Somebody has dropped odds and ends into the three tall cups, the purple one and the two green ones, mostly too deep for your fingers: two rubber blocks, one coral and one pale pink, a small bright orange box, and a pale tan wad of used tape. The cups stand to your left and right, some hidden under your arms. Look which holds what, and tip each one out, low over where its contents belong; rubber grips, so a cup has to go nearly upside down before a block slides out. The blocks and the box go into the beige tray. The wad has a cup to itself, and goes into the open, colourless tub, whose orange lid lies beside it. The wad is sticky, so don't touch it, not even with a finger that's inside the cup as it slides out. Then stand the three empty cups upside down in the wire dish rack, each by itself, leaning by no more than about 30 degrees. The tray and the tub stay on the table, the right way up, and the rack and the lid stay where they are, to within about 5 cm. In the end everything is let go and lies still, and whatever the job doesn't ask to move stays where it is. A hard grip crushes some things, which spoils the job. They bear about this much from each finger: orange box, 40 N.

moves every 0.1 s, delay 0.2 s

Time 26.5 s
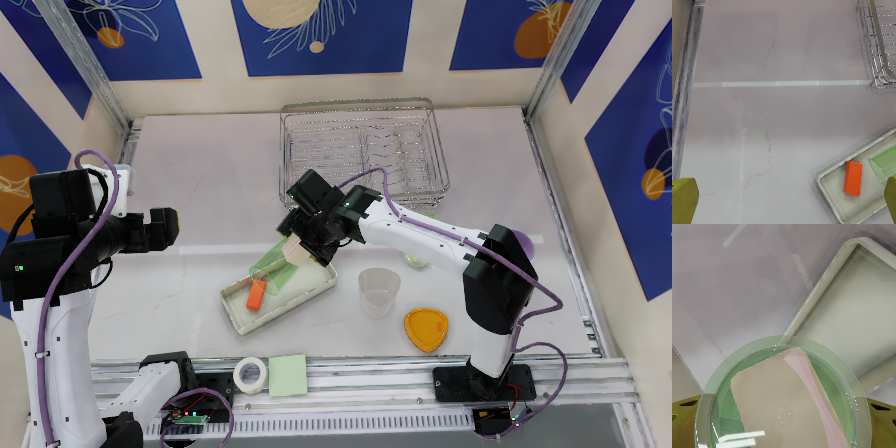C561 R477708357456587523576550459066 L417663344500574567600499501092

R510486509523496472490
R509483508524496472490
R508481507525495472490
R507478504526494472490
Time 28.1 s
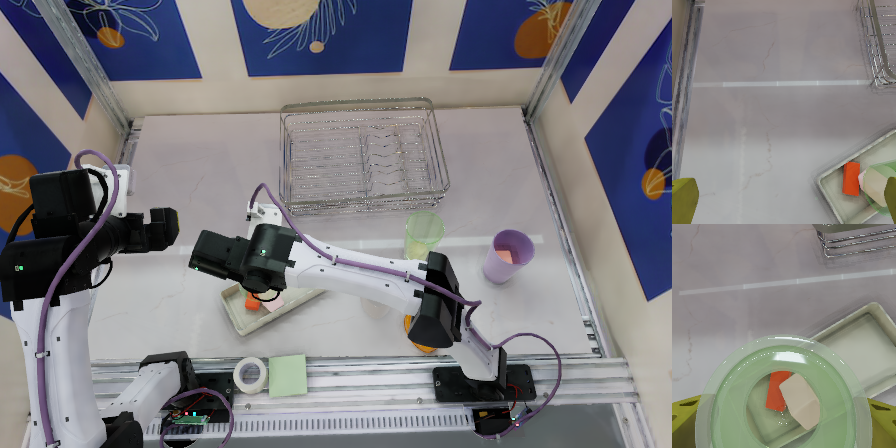C561 R462693344484578560598518502066 L417663344500574567600499501092

R512492511508502493490
R508494508506502496490
R505495506504502498490
R503498503
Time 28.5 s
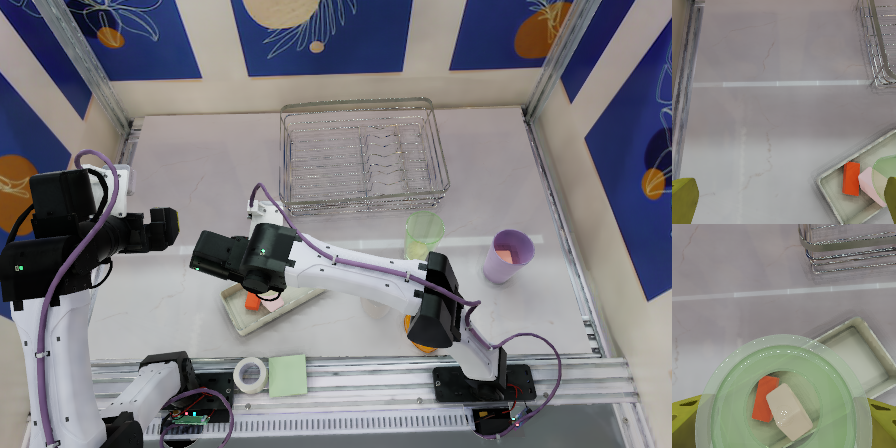C561 R464692346489576565599512502066 L417663344500574567600499501092

hold
hold
hold
hold
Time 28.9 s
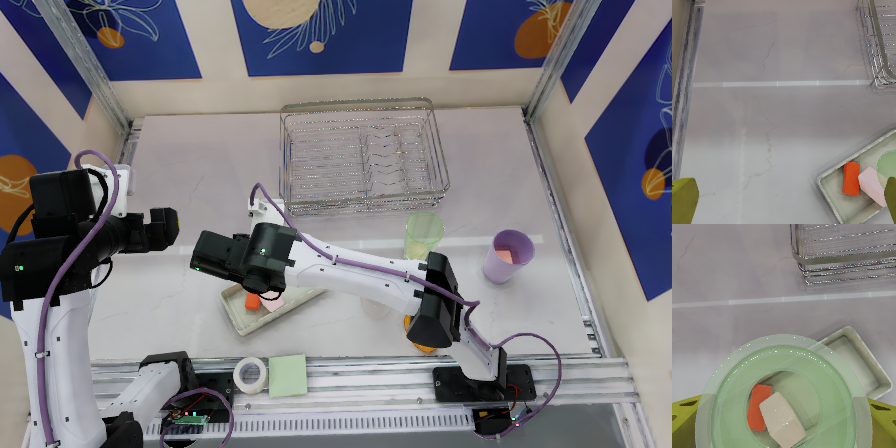C561 R465691347491574567599511502066 L417663344500574567600499501092

R504495511498496498490
R509490522496493496490
R516480541496491495490
R522473553496489495490
R520473561497487496490
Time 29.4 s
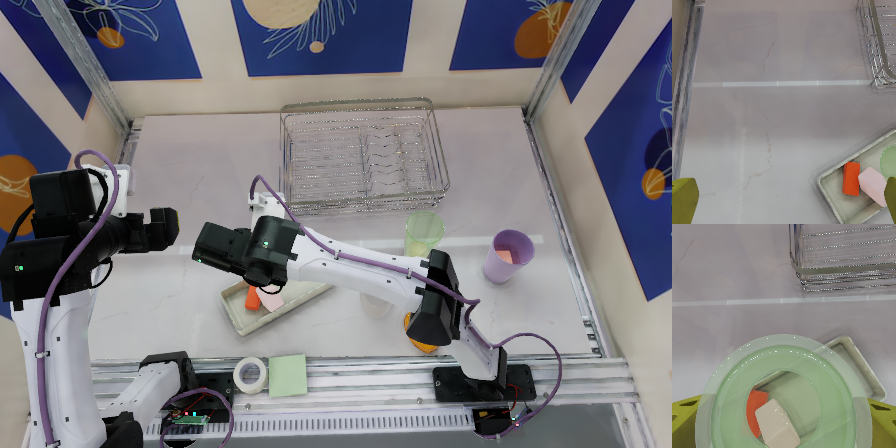C561 R468688354491574567600508504066 L417663344500574567600499501092

R516479564498485497490
R513484565500483498490
R511487566502482498490
R508486569505481501490
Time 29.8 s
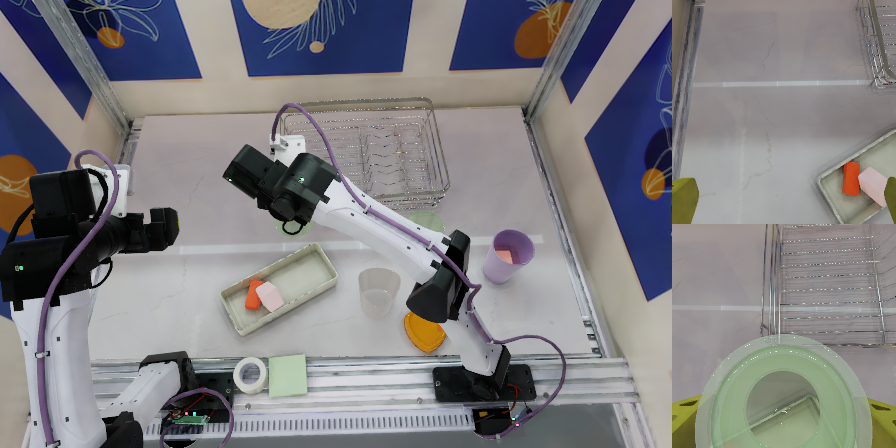C561 R480678380493574567600502509066 L417663344500574567600499501092

R505481573509481504490
R504481575512480506490
R503481578514480507490
R501484578516480508490
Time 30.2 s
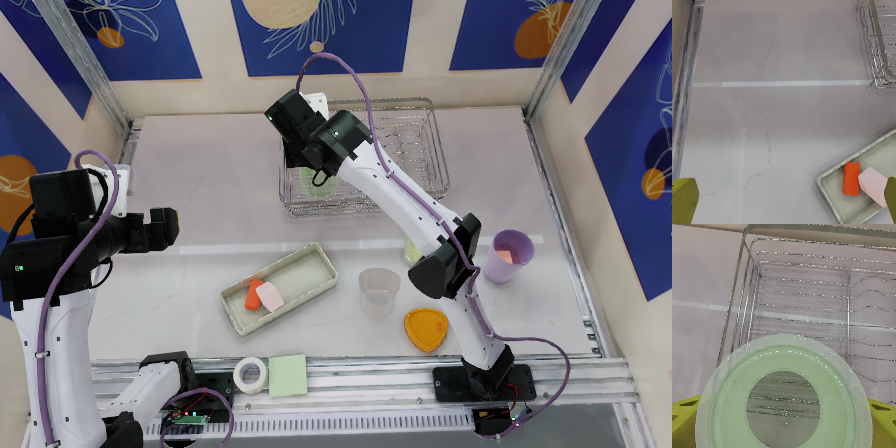C561 R490677400490572569598497517066 L417663344500574567600499501092

R499486579518479508490
R496493571518480508490
R493496566517480508490
R488508552513481507490
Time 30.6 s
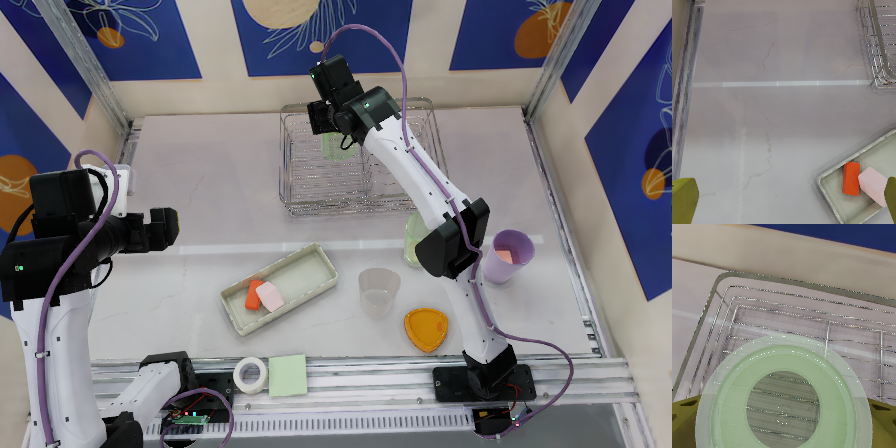C561 R499679424484566573596494526066 L417663344500574567600499501092

R485523542509482506490
R481528530505483507490
R480529523503485508490
R479528518503487508490
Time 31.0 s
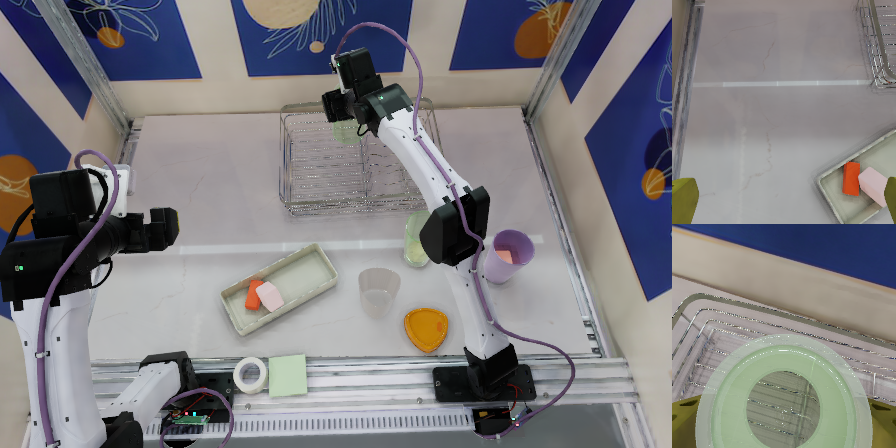C561 R504689437479564574594492534066 L417663344500574567600499501092

R481528515503488508490
R483527513503490508490
R485525512503491508490
R486519511504492508490
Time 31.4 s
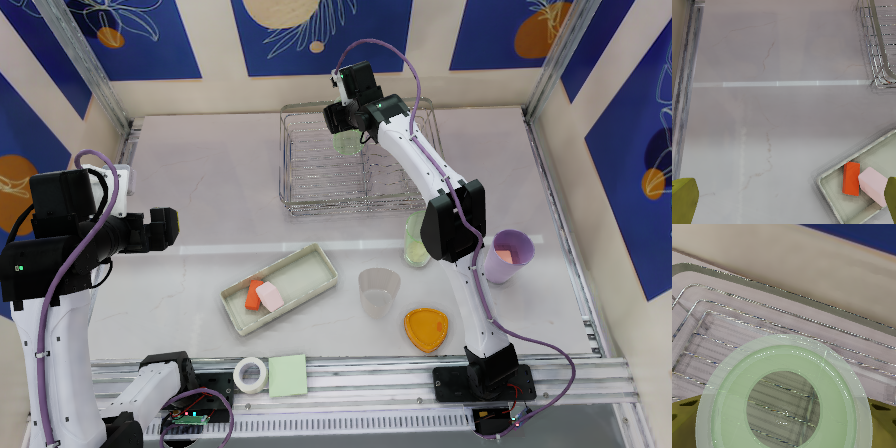C561 R503701439475568570592494539066 L417663344500574567600499501092

R485513510505493508490
R484506509506493508490
R484501508507493509490
R484502507506493508490
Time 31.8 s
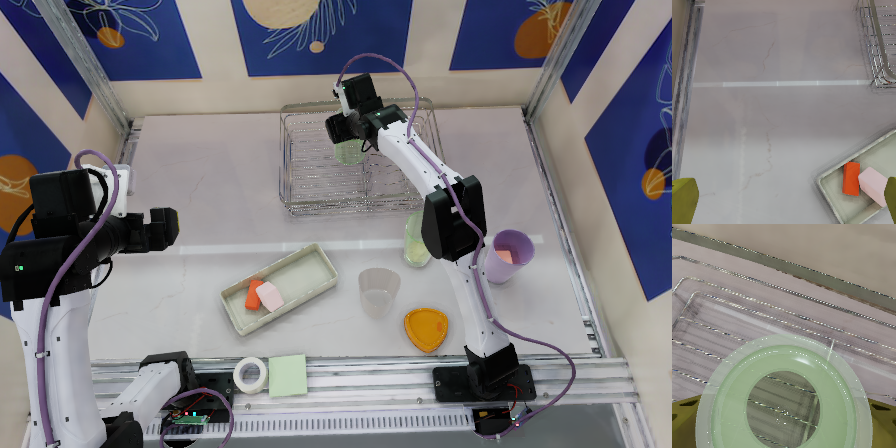C561 R504709440475569568592494539066 L417663344500574567600499501092

R486505504505493507490
R488508500503493506490
R489511498501493505490
R490512496499494505490
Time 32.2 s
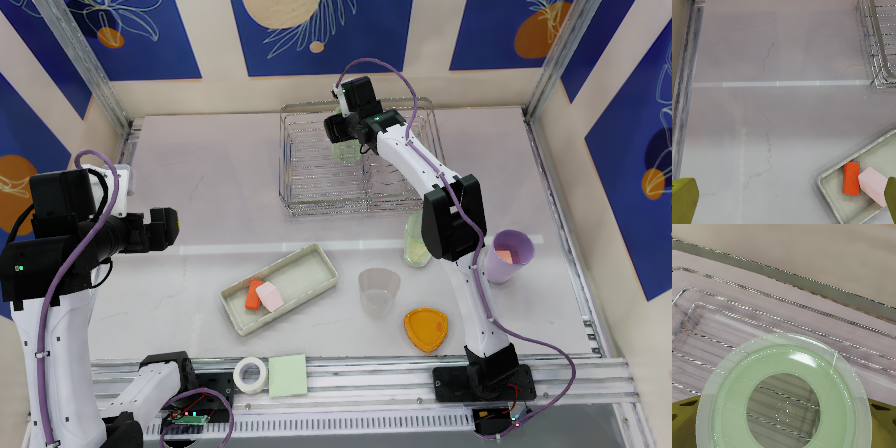C561 R503710442473565572592494539066 L417663344500574567600499501092

R490514495498494504490
R490506495499494504490
R489498495500494504490
R489498495500494504516
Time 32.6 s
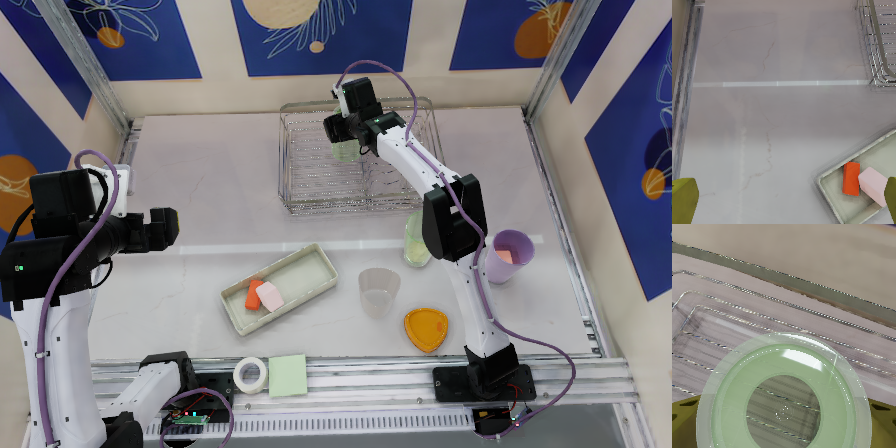C561 R502710442473564572592495539066 L417663344500574567600499501092

R489498495500494504516
R490498495500494504514
R490498495500494504500
R490498496500494504500
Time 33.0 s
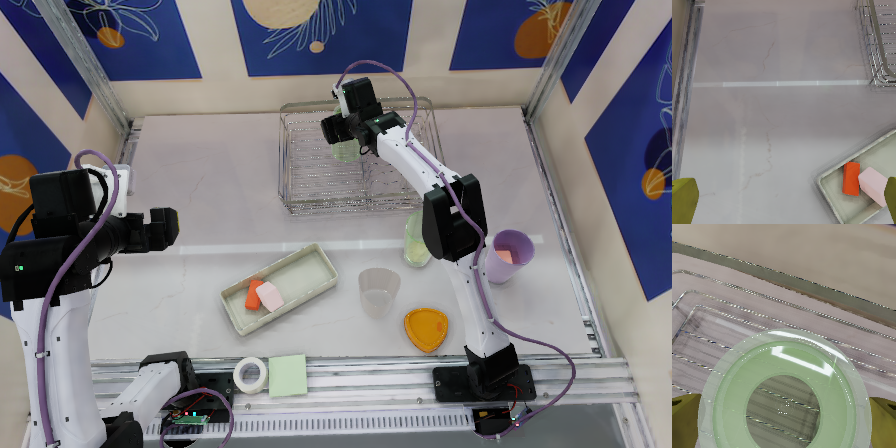C561 R502710442473564572592495539081 L417663344500574567600499501092

R490498496500494504500
R496481485501494505500
R502463475502495505500
R508448466502496505500
R510430464505497506500
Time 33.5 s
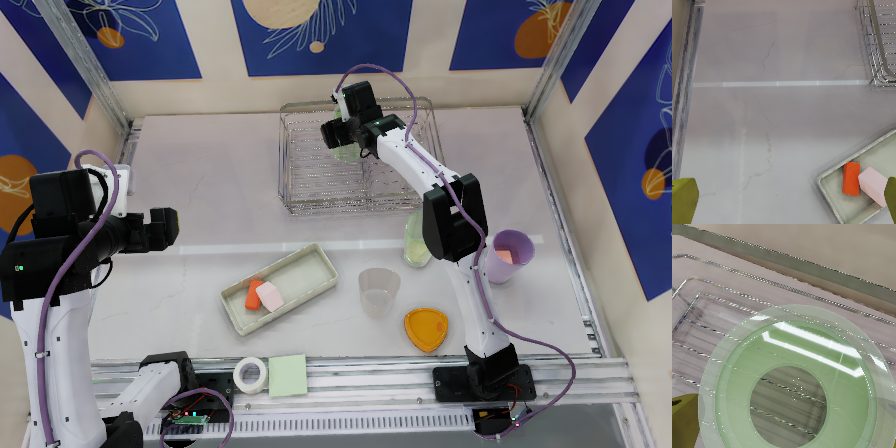C561 R503715438472568567591496542081 L417663344500574567600499501092

R516435458504499505513
R522453451501500503513
R529478442497501502507
R534492436494501501500
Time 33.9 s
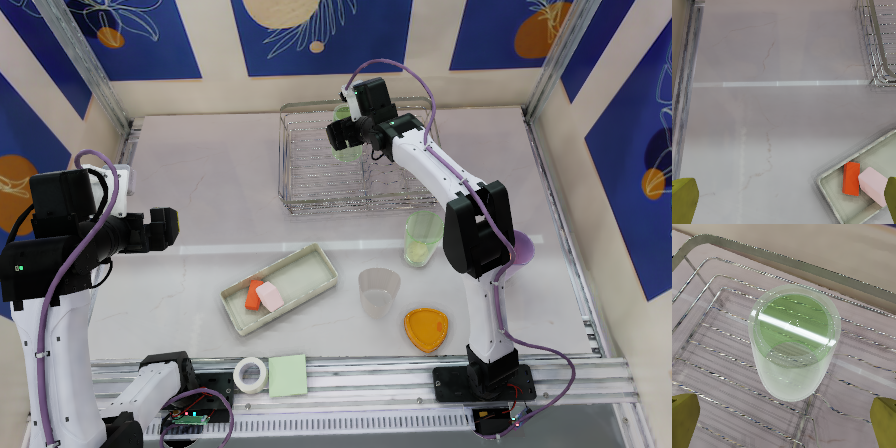C561 R509697426469565570590497543092 L417663344500574567600499501092

R538498433494502502500
R538494434496503503500
R538493434497503503500
R536495434497503503500
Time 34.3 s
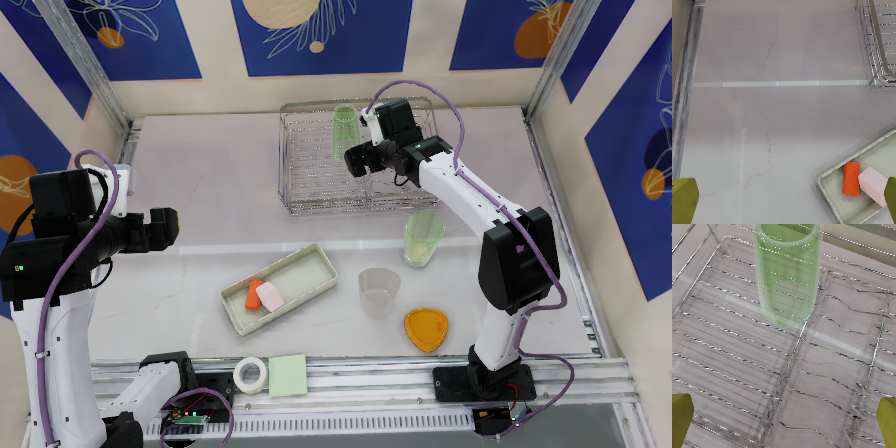C561 R521699404472571564591497542092 L417663344500574567600499501092

R536500434497503503500
R536506433496503503500
R535510433497503503500
R533512434497503503500
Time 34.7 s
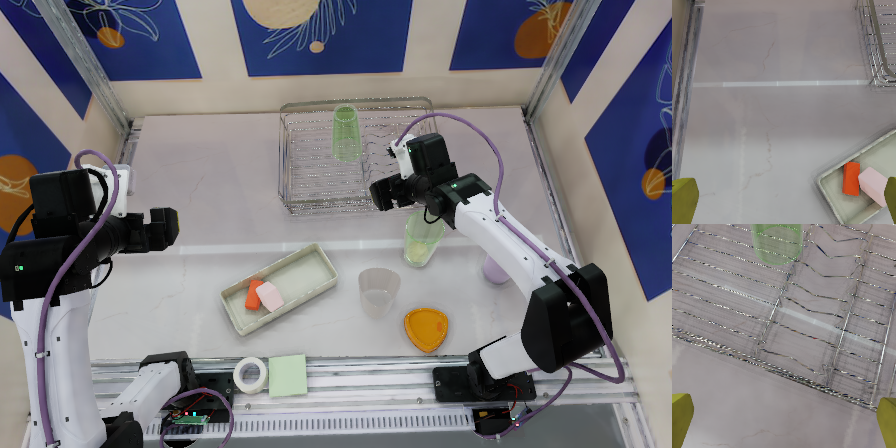C561 R534699382474572564592498540092 L417663344500574567600499501092

R529513439498503503500
R526514444499502503500
R520514455499502503500
R516514464500502503500
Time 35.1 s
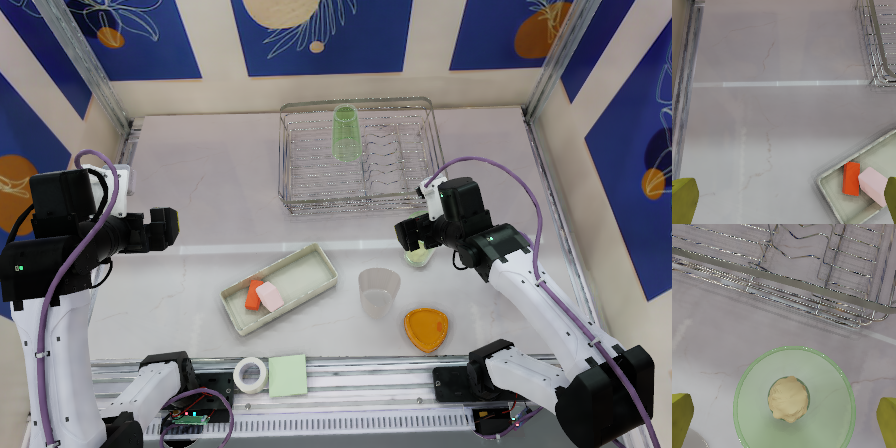C561 R545703362475572565593498538092 L417663344500574567600499501092

R508509479499501503500
R504506488499501503500
R500502495498500503500
R499502497498500503500
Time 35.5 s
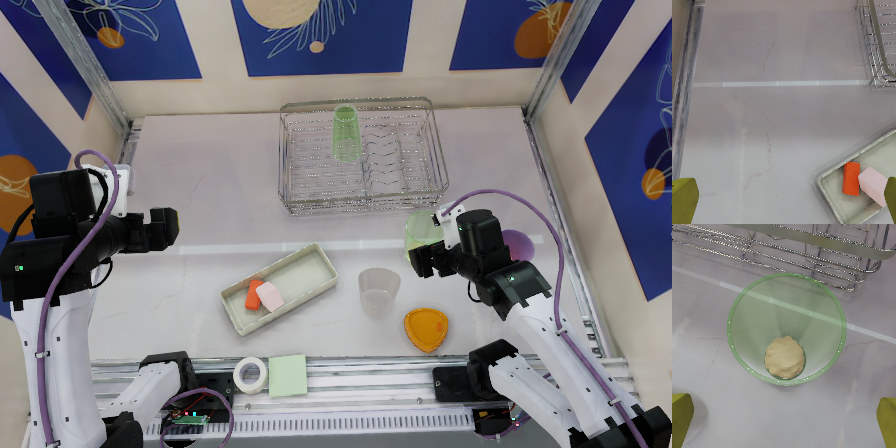C561 R549705354475571566593499536092 L417663344500574567600499501092

R498501497
R498501497
R498501497
R499501498
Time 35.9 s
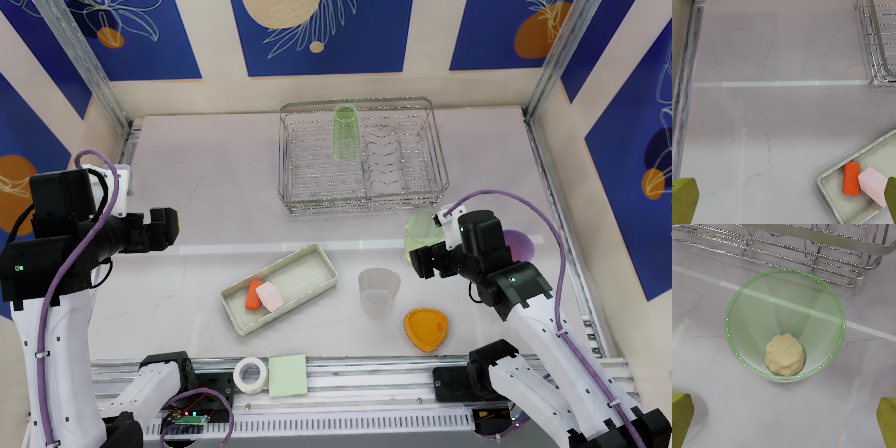C561 R549706354475571566593500536092 L417663344500574567600499501092

hold
hold
hold
hold
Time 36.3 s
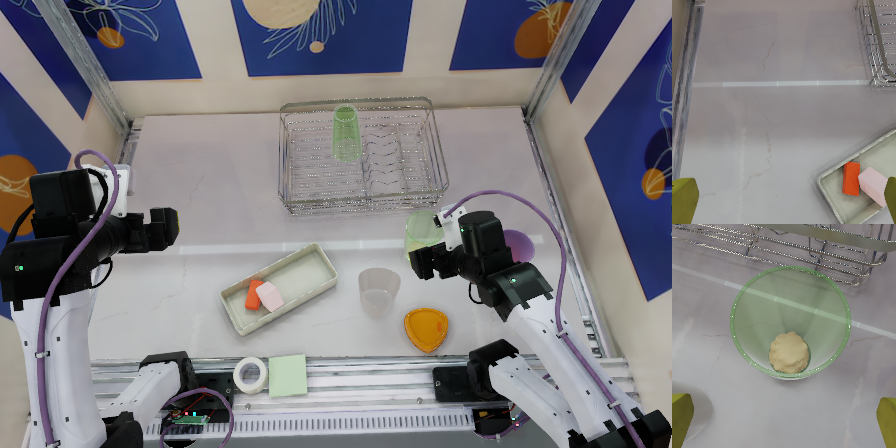C561 R549706353473571565593502536092 L417663344500574567600499501092

hold
R496499513504500501500
R492499525508500502500
R490506533508500502500
R488510538508500502500
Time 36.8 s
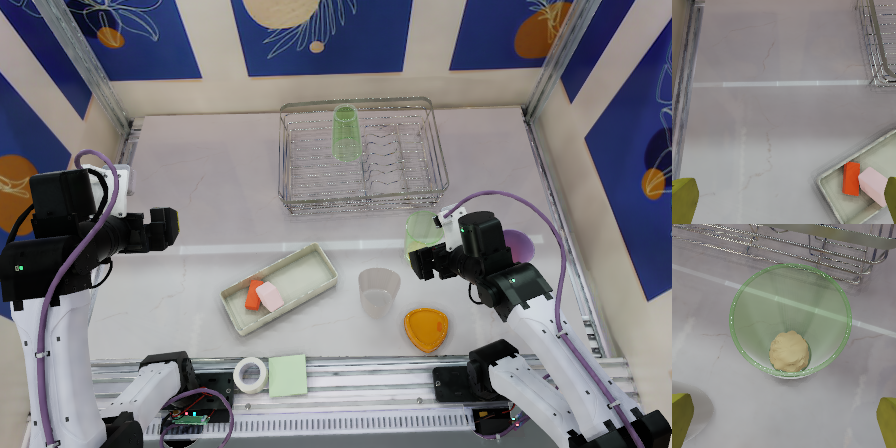C561 R549707354473570566593502536092 L417663344500574567600499501092

R488512537507500501500
R488510534507499502500
R489506530508499502500
R490505527507499502500
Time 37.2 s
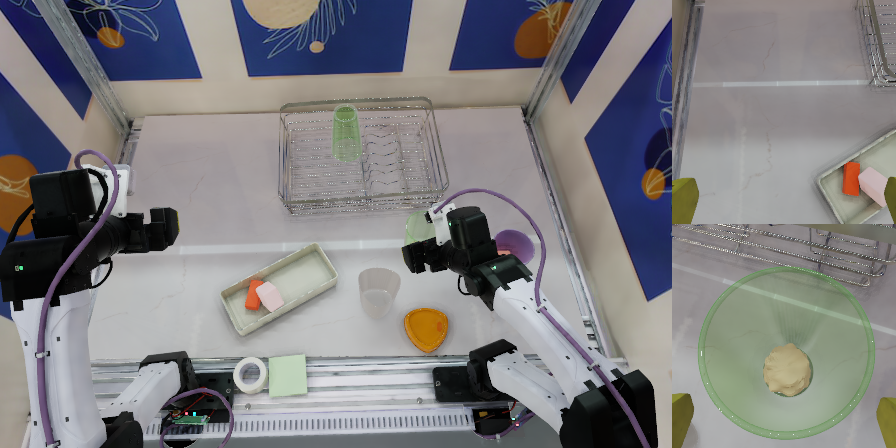C561 R546716361474572564593502536092 L417663344500574567600499501092

R492504522506499501500
R493503519505499500500
R495501515504499500500
R496500512504499500500
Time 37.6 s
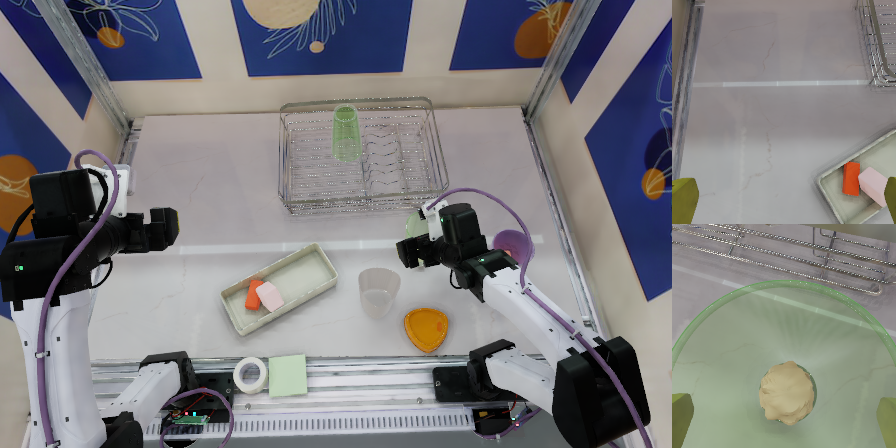C561 R545720366474572564593502536092 L417663344500574567600499501092

R497499507503499500500 L512499513505497490500
R498499503502499500500 L524497526511495479500
R498498503502500500460 L538500533514494470500
R498498504502500500460 L545499534515494465500
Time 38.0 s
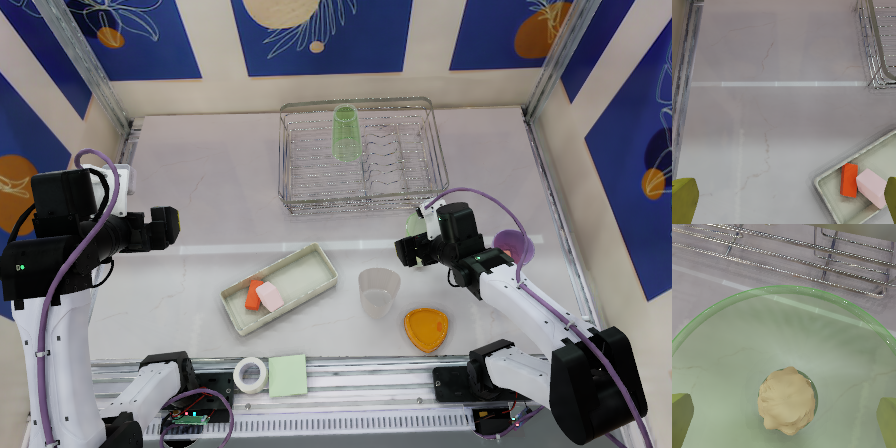C561 R544721366474572564593502536092 L419664346503574567600494503092

R498497504502499500460 L549494531515494462500
R498497504502499500460 L549490529515494461500
R496482505502500502460 L549489529514494460500
R494466505501500504490 L549488527513495459500
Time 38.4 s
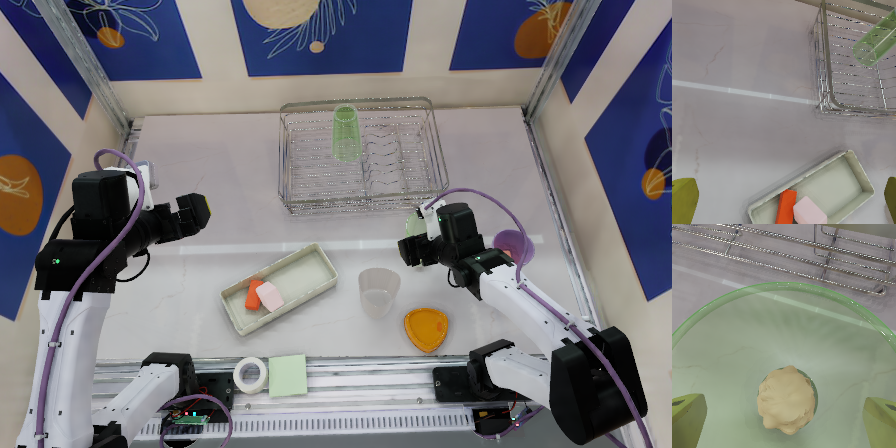C561 R544721366474572564593502535078 L432670354521564573593463506092

R482452510501501513490 L547485526512495459500
R469439516503501521490 L546481525513496459500
R459434522505501529490 L544480524512496459500
R453437524505500533490 L543480523511496459500
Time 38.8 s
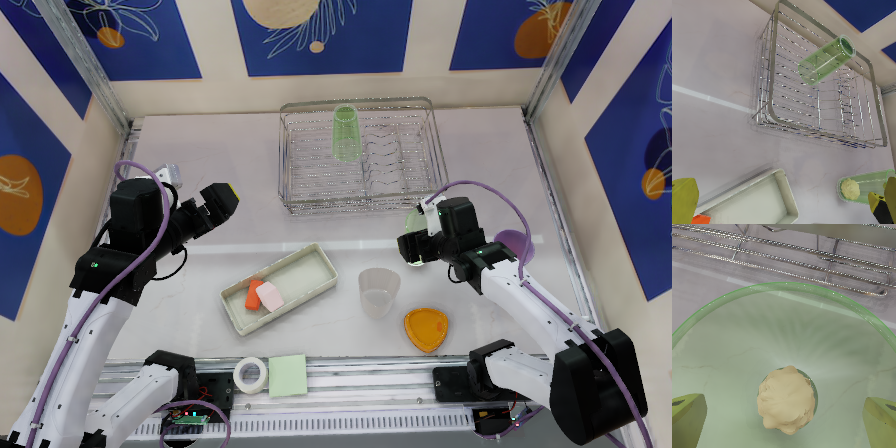C561 R542714368470571563594510534078 L447675361538550578574433507092

R451442522503499534490 L540478520511496459500
R449443522502498535490 L538477518511496459500
R450437523503498536490 L533478516510496460500
R450431524504498537490 L529477514509496460500
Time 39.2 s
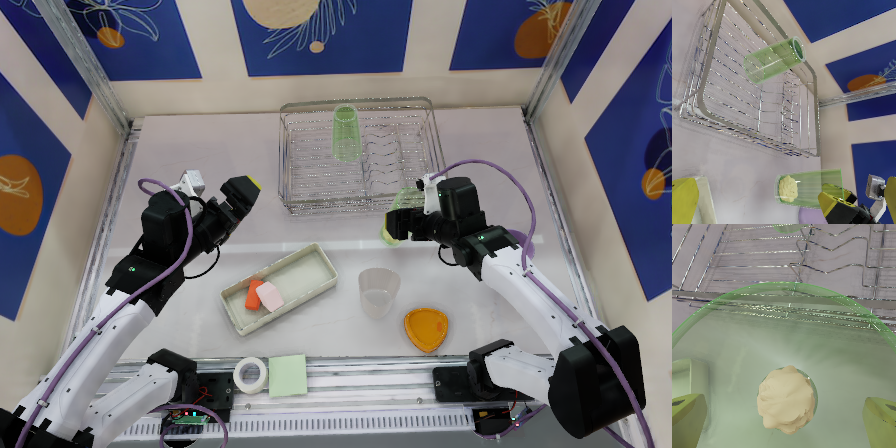C561 R532703372453563562588537530078 L460677365552532580546411505092

R451429523504498536490 L525474512509496461500
R453428521504497536490 L523472508509496461500
R455429519503497536490 L519472505509496462500
R457429518502497535490 L516472503508497462500
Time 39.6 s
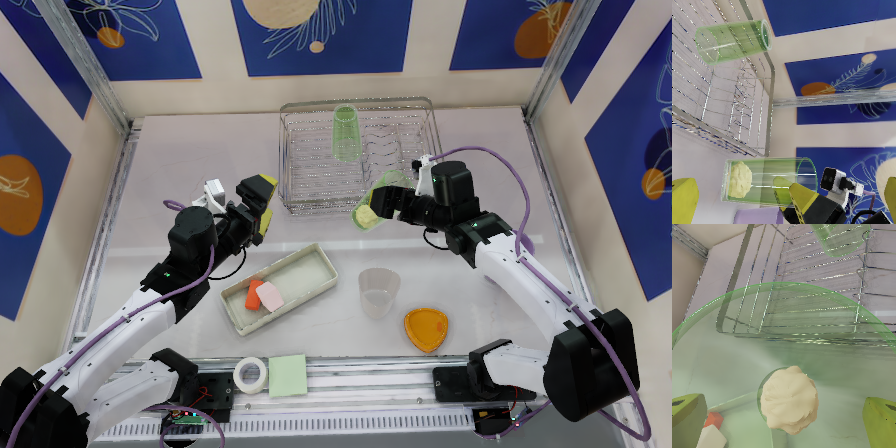C561 R521692376437549560574563525078 L470680368558513581515401505092

R459430517502496534490 L512472502507497463500
R461430516502496533490 L510473500507497463500
R466437514503495527490 L508476497506498466500
R471444512505495522490 L506480496505498468500
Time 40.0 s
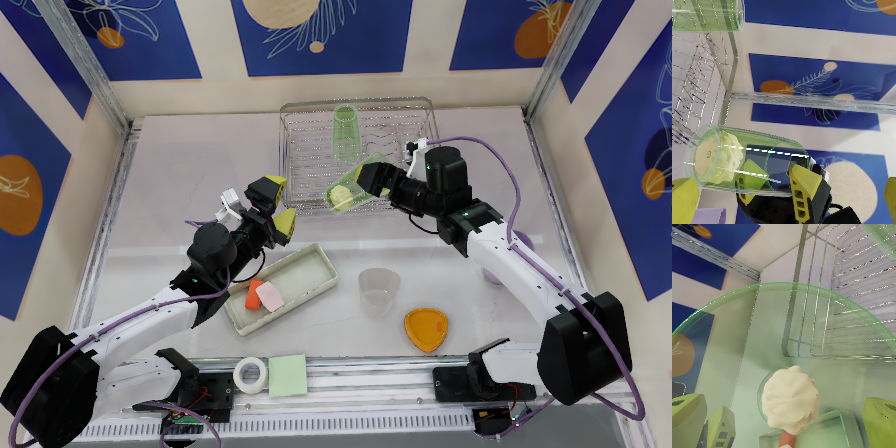C561 R511681381425533557551584517078 L478680368558493581482402504092

R478452508507496516490 L504487496503499476500
R484459506509497511490 L505494496501499482500
R487463504510497508490 L501493497501499488500
R488465505510497507490 L499492498502499492500
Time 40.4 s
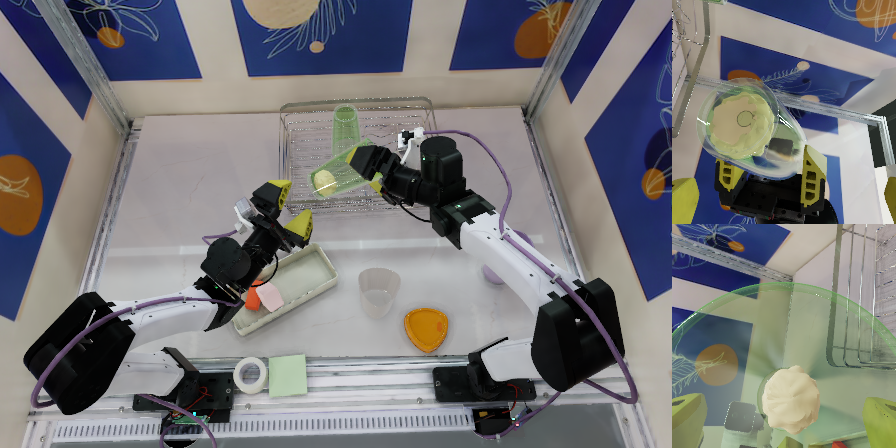C561 R508677382422527556541590514078 L481681367556484581466406505092

R489466505511497506490 L496491499503498494500
R489466505511497506490 L497494500502498496500
R491469504511498505490 L497497500501499497500
R494478503508499504490 L498498500
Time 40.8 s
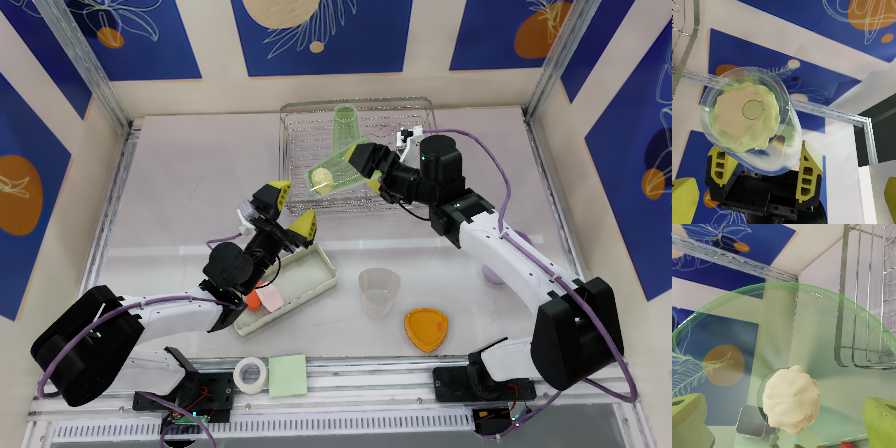C561 R506674383420524555539591516078 L481680367555480581461408504092

R497489502505499502490 L499498500
R499496501
hold
hold
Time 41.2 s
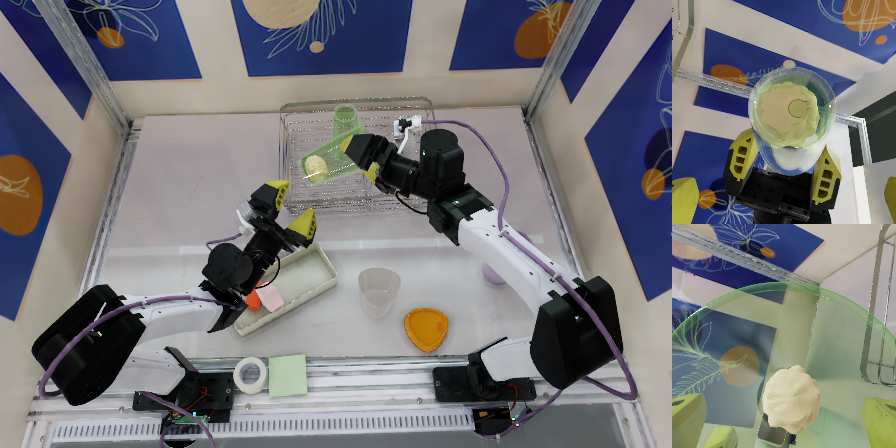C561 R504668383419517556535591524078 L481679367554479581459409504092

hold
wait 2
L504495508501500500500
L508489517502501499500
L513491527500501500500
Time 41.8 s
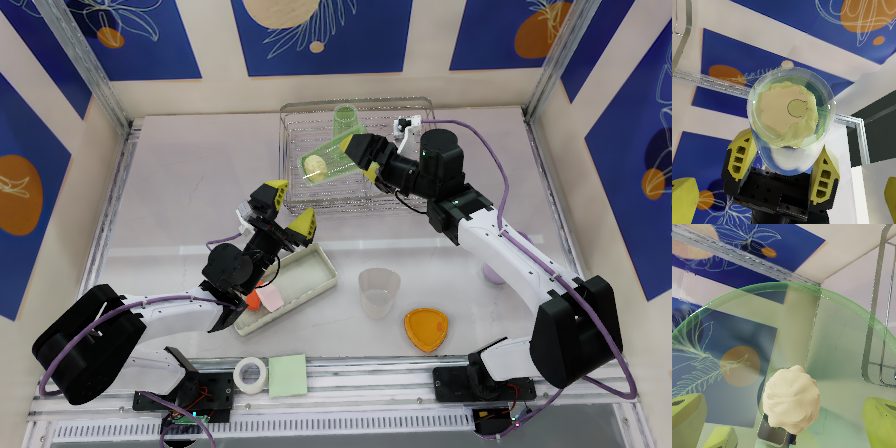C561 R504668383419517556535591524078 L481680367554479581459409504092

L516489534499501500500
L516490533
L516494530
L515496525498502503487
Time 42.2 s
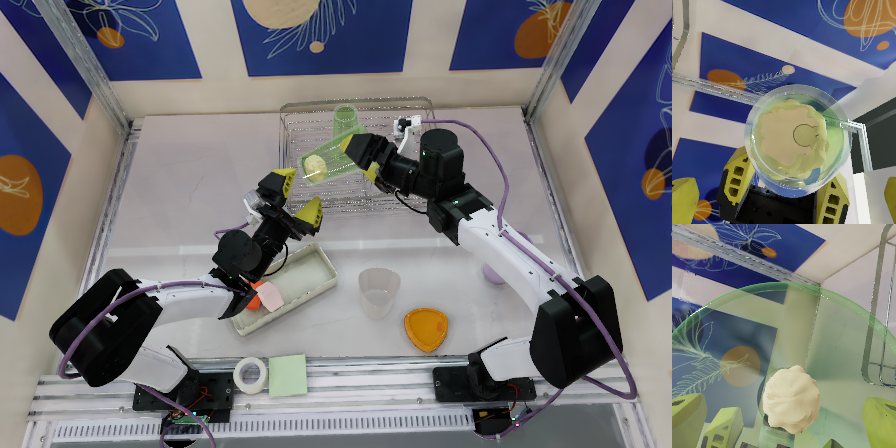C561 R504668383419517556535591524078 L485678376553478582458409503092

L513496523498501503487
L511496519499501502493
L509498516
L506500513499501502500
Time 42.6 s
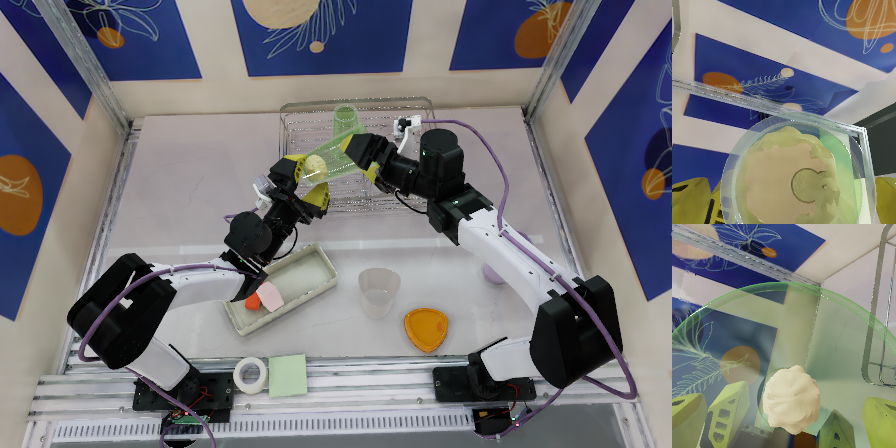C561 R504668383419517556535591524078 L489676382553478582458409503080

L504498511
L502496506
L501495501501501500500
L501496501501501500460
